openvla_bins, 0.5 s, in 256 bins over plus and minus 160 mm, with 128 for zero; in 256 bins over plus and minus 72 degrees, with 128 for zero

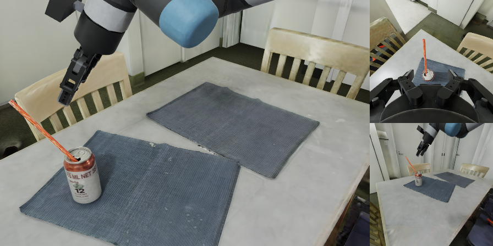R -212 -65 610, -52 69 50, 5 -55 83, 85. Camera 556, 0 -83 -55

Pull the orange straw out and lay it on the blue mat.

114 151 132 128 129 128 255
